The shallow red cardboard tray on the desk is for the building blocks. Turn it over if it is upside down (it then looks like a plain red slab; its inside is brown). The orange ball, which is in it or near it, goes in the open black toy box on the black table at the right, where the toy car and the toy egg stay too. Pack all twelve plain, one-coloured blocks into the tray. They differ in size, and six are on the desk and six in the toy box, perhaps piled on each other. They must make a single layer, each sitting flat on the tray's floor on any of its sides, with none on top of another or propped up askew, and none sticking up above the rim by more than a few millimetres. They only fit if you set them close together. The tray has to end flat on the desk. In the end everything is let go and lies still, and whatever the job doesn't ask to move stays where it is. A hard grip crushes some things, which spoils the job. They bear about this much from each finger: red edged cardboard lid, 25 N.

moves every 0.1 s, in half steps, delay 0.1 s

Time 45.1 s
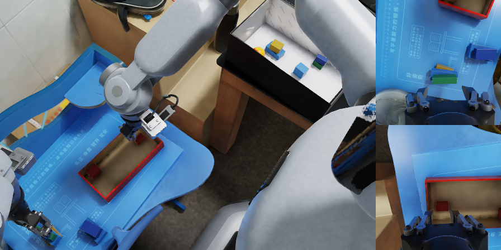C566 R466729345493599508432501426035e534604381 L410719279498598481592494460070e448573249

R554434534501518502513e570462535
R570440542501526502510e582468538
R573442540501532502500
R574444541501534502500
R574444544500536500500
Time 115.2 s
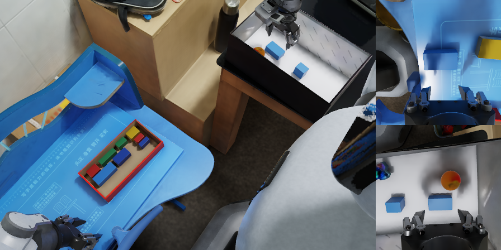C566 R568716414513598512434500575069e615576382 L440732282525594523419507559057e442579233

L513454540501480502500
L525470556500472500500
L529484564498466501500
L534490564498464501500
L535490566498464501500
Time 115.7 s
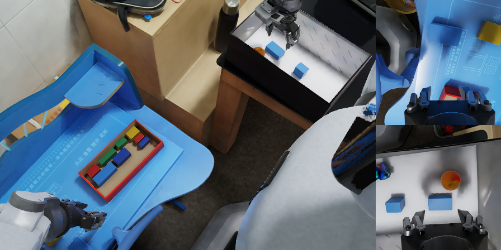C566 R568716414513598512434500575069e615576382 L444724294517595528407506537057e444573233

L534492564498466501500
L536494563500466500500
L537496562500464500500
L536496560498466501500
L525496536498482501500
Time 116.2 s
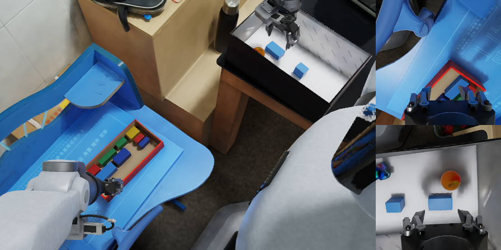C566 R568716414513598512434500575069e615576382 L451723310505595531400505502057e445574238

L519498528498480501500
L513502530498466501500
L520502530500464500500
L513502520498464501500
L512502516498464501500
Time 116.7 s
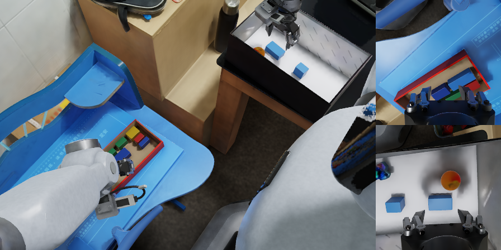C566 R568716414513598512434500575069e615576382 L455722318496595530404504474057e445576245

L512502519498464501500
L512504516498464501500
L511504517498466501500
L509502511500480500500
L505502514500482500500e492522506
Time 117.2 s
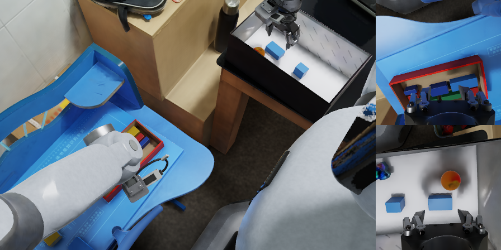C566 R568716414513598512434500575069e615576382 L458723321486596525417502445057e445580251

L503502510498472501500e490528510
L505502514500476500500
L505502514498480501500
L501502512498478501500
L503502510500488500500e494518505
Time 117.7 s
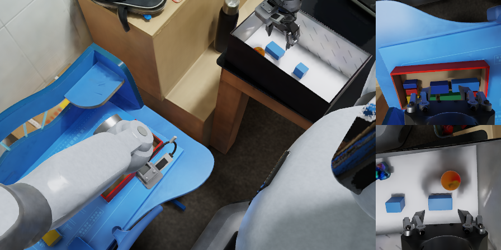C566 R568716414513598512434500575069e615576382 L459724324481596520430501429057e444584254

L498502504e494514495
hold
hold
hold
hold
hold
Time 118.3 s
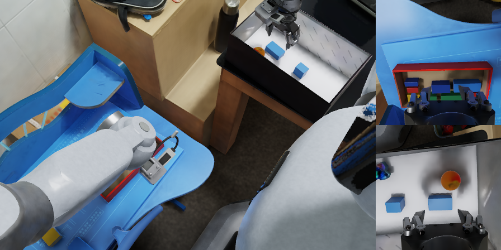C566 R568716414513598512434500575069e615576382 L459724324480596520432501427057e443586254

hold
hold
L498496497500490500522
L497494492499480498522
L495488484500470497515
L490484477500462497500
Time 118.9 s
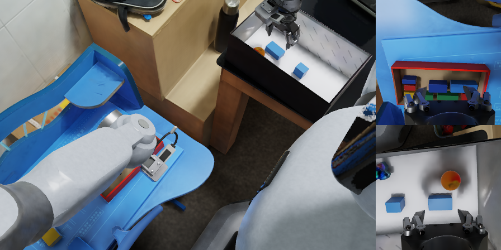C566 R568716414513598512434500575069e615576382 L458723323478596517440501420076e443586253

L486478465498462497500
L482470461498462497500e487498457
L479464456500462497500e489494446
L479464453500462497500
L477462450499462496500
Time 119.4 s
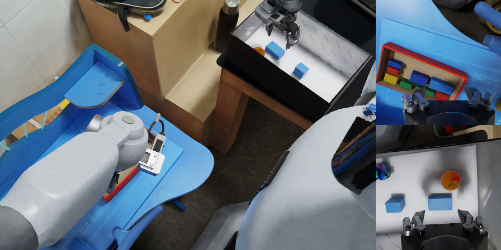C566 R568716414513598512434500575069e615576382 L453717313477597507472501404078e440586243

L478462451499462496500
L475462451499460498500
L477462450499462498500
L475462451500462497500
L475462451500462497500
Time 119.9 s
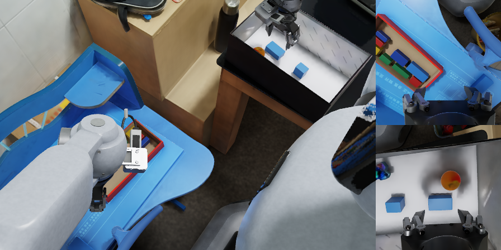C566 R568716414513598512434500575069e615576382 L447708300478598498505499400078e440583231

L478464454500462497500
L479466456500460497500
L483472465498460497500e511480474
L485478474498462497500e510478487
L484484482500468500500
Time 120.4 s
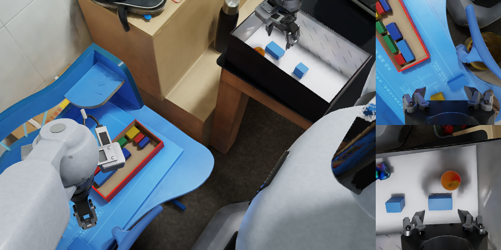C566 R568716414513598512434500575069e615576382 L442700288485598489543497410078e441580218

L490490487500474500500
L496494495499486498500
Le505488506
Le505488506
hold
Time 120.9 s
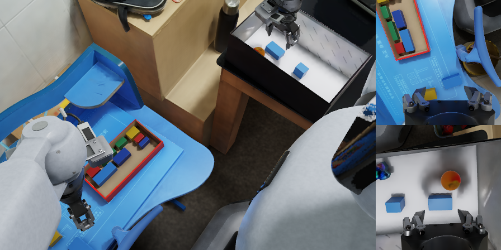C566 R568716414513598512434500575069e615576382 L440698286487598487556496417078e442579218

hold
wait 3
L503508498e501498504
L511526491499498496500e501494517
L520550480494496489500e503488533
L520566470491494489500e504486552
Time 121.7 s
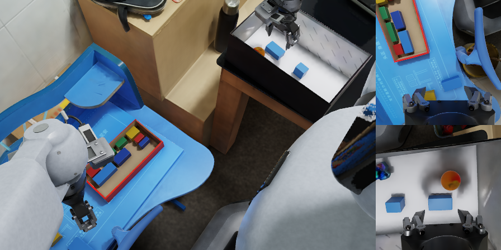C566 R568716414513598512434500575069e615576382 L442702285490599487557495418078e443577221

L512576463491488489500e507484562
L503580455493482490500e511482567
L484576449495476496500e513482570
L467566447495474504500e517484568
L450552450497474510500e519488564
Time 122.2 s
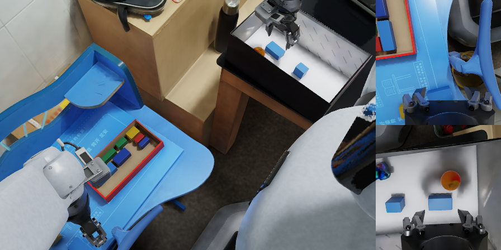C566 R568716414513598512434500575069e615576382 L443720277500598483568487428078e445572236

L446538459500476513500e517490555
L448524464500482513500e514492542
L466512476499490508500e509496526
L486504488e503500510
hold
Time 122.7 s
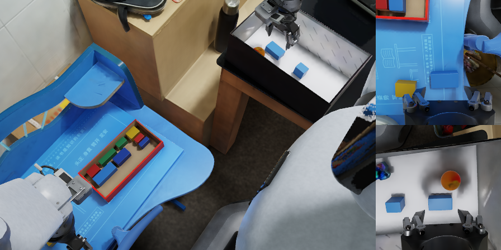C566 R568716414513598512434500575069e615576382 L432727270494598483580494440078e449570247

hold
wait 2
L503514500
L503528500500498500500
L506536498
L504538499
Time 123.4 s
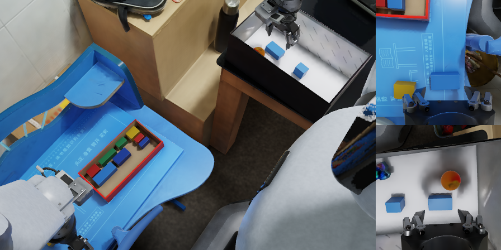C566 R568716414513598512434500575069e615576382 L432731270494598483580494440078e448573248

L504528499
L503518500
L501508502500498500478
L503504500500498500478
L500502500500500500485
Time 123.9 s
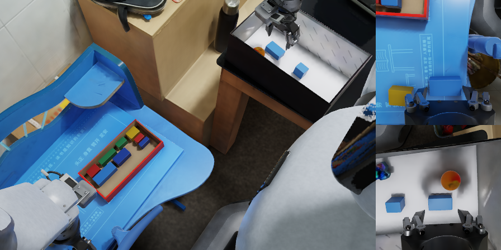C566 R568716414513598512434500575069e615576382 L433736269494598482581494441067e446577250

L502502499500500500493
L502502499500500500493
L502502499499500498494
L500494500499500498504
L500486500500502500490
L500466503
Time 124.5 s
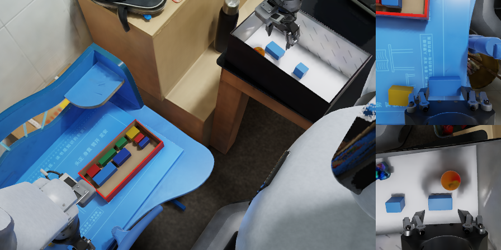C566 R568716414513598512434500575069e615576382 L433735270495598482581494441063e446576250

L500452503500500500504
L506450521502510499500
L515454536502520499490
L526470553502530499490
L530486563502536499504
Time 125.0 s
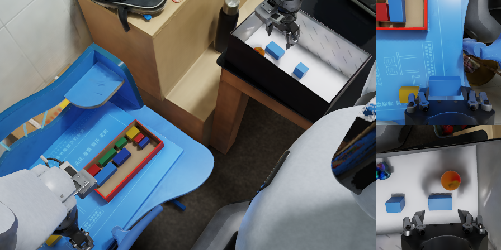C566 R568716414513598512434500575069e615576382 L434725275493598483574494433063e450569250

L535494562502536499500
L535496562502538499490e499508511
L535496562500538497490e492514503
L537498565502536496504
L533496566503538498500
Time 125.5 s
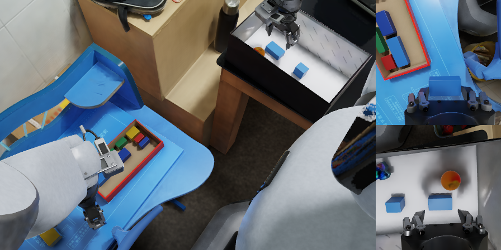C566 R568716414513598512434500575069e615576382 L442723291490599488548494412063e453569256

L532494561502536499500e497514512
L532494561502536499490e488520504
L534496567503536498490
L533496563503538498504
L529498558502536499500e494520512
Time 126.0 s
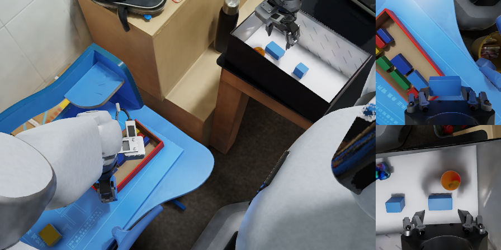C566 R568716414513598512434500575069e615576382 L450722307488599494515496401063e453572261

L517498535500520500500e477530490
L516500531503520498490
L514502532503532498490
L513502527502536499504e488518494
L510500520502536499500e479524483
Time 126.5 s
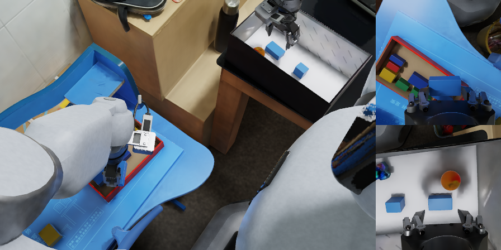C566 R568716414513598512434500575069e615576382 L455722317487599499488497401063e452575263

L512502516502536496490
L509502516502536499490
L508502514502536499504e486516488
L506502511500534500500e480522480
L508504507502520499490
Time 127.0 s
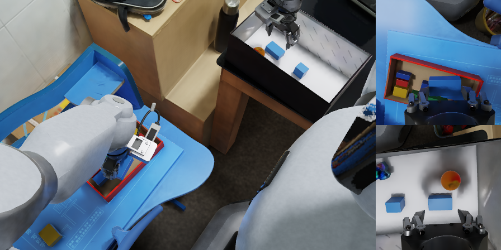C566 R568716414513598512434500575069e615576382 L457723321489599504455499411063e449579260

L507502510502520499490
L506502511502526499504
L503502508500522500500e483520485
L500502507500518500490e480526480
L506502511502520499490
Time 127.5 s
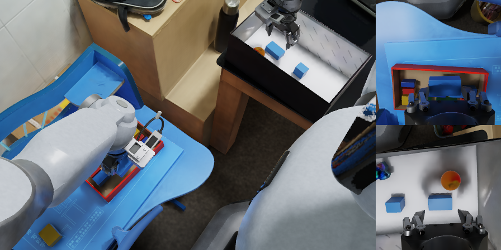C566 R568716414513598512434500575069e615576382 L458724323491599507438500422063e447582258

L503500508502512499504
hold
L498500501500500500490
hold
L500500500500500500504
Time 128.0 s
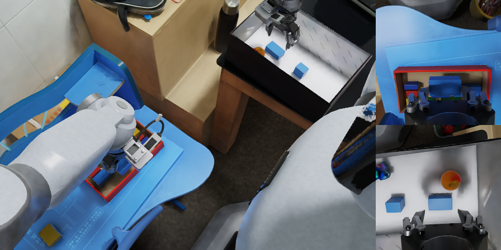C566 R568716414513598512434500575069e615577382 L459724324492599508433501426063e445584257

R500508500 L500510500
R502514499 L500522500
R502522499 L500528500500502500490
R501524502 L499530498e485538497
R501522502500498500500e482502509 L499524498498500501504e483540491
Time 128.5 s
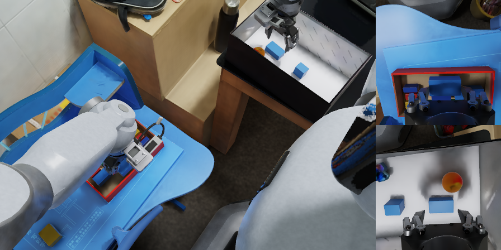C566 R568720414513598512433500575069e614578383 L459728324493599508432501427063e445587258

R501518502e478498507 L502524499
R502516503 L502526503
R501514502 L500524500500500500490
R500510503 L499518498e490526493
R500508503 L497514500501500502504e489526489
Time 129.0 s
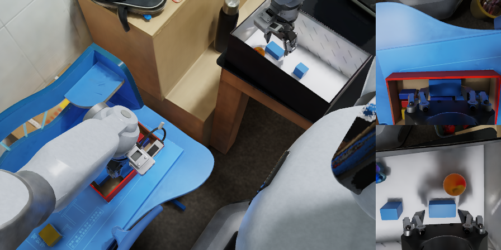C566 R568724413513598512433500574069e612580385 L459734324492599508432500427063e442594258

R500506503500500500479e485496504 L502508499500498500514
R500502503500500500479e486494501 L502502499500500500507
R502498503500500500485
R501500502500500500494
R501500502500500500494
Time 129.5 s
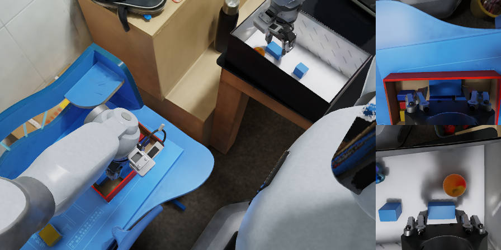C566 R568725414512599512433500574054e610579385 L459735324492599508432501427070e441597257

R500500503500500500494
R500492503500500500504 L500494500
R500484503 L500486500
R500464500 L497468502
R498450497 L497456502
R482440493e488450474 L493448500e497476472
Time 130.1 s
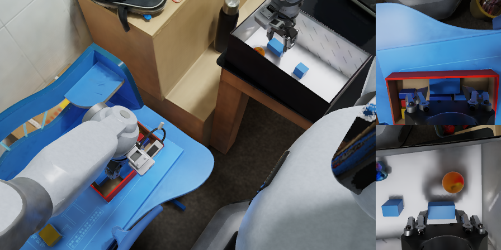C566 R568720414513599512433500574054e610576383 L459732324492599508432501427070e441594255

R471436489e481448475 L489444496e496474465
R452432484 L481442489500490500491
R436432479 L475440481500482500491
R427430477500496500500 L469440476500474503494
R427432477500492500500 L467442473500466503500
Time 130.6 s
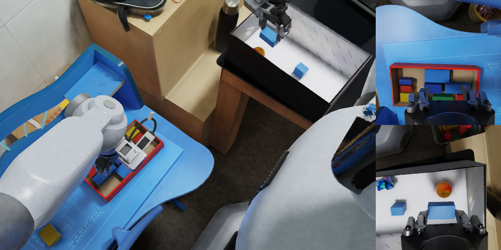C566 R558703410513599511433501574054e605564377 L455718320492599506439500421063e441587246

R426432479501488502500e452452474 L468442474500466503500
R427434477500486500500e449450469 L467442473498466501500
R435438481502484499500 L469444476498466501500
R439444483500484500500 L470450477500466503500e511468471
R457458487500488500500 L479464486500472503500e511474484
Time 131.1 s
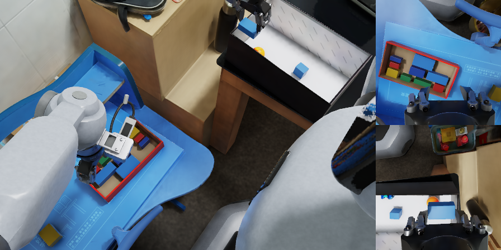C566 R540687404512599512425501566054e596555372 L447704313489599502467498406062e442580237

R469470496501490502500 L485476487500476503500
R486488495 L492488493498486501500
R494494499e492492493 L496496498
Re494494495
hold
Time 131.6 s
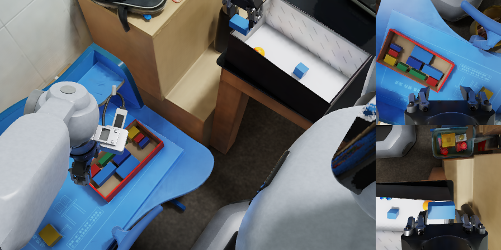C566 R535682403511599513421501562054e593552369 L444700311488599500480497402062e443577235

hold
hold
L495508494500492497500e499502498
L480534480500472493500e496508501
L453566458497444490500e494516505
L423588436494422492500e490524507
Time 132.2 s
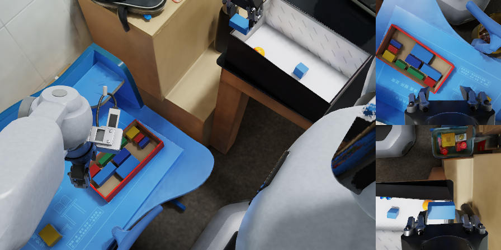C566 R535682403511599513421500562054e593552369 L442704309492600498495498400062e442578235

L396596416493412500500e490526510
L381592397490412507500e490526510
L380578386487420513500e492524509
L397558395487438515500e493520508
L433534428491464512500e495514504
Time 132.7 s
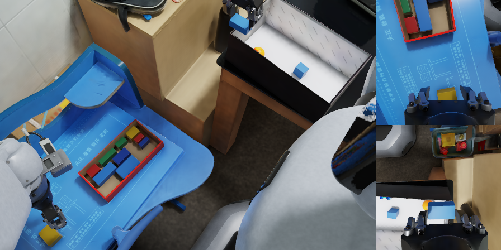C566 R535682403511599513421500562054e593552369 L417726286495599487564493424062e440584237

L471512469496486505500e498506501
L492502493
hold
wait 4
R496504501502496499500e492502503
R478510501504484495500e472504509
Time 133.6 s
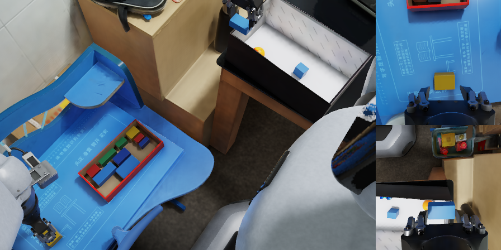C566 R535682403511599513421500562054e591552369 L411728280493598484572494431062e440585238

R452520496506466491500e442510517
R424532490506450488500e417520523
R401548473505436486500e399534529
R382566447502426486500e384550533
R367582415496420488500e376568532
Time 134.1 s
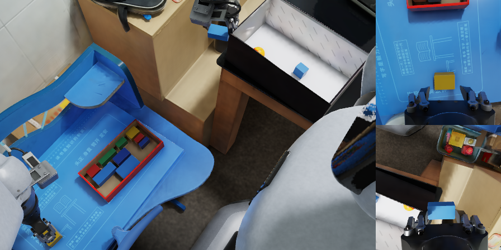C566 R518690400513596524403507523054e574558374 L411729280493598484572494431062e440585238

R361596384491418489500e373584529
R364600355488420494500e377600524
R373598330483424498500e389610517
R390588320480432500500e403612508
R410574322478444504500e421608502
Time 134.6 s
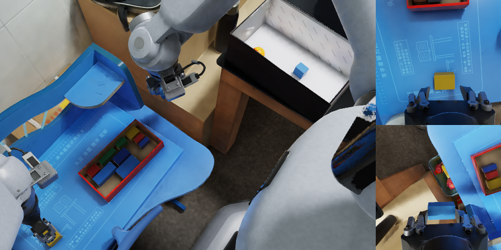C566 R484713366501598522413512451054e545579380 L411729280493598484572494431062e440585238

R430556342480456507500e440594498
R451538376485468507500e459574496
R470520422490482503500e476546495
R487506470496494501500e492520499
R494500495
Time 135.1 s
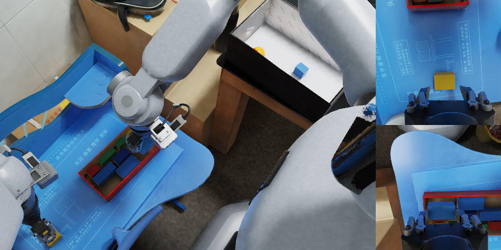C566 R471724336492599508433501426054e532598379 L411729280493598484572494431062e440585238

hold
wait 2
R500512500
R502522499
R503530498
R500532497
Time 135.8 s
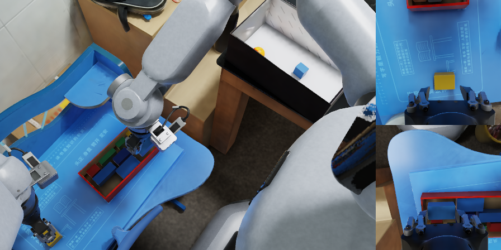C566 R471726335492599508433501426054e531601379 L411729280493598484573494431062e440585238

R502526499e500532507
R502524499e503534508
R500526497
R500522500
R502516499
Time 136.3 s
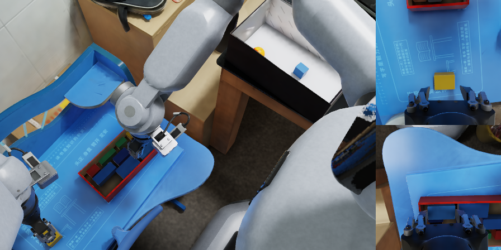C566 R471733335492599508433501426054e531607380 L411729280493598484573494431062e440585238

R502514499
R499510498500500500514e504518505
R500504500500500500507e504514505
hold
hold
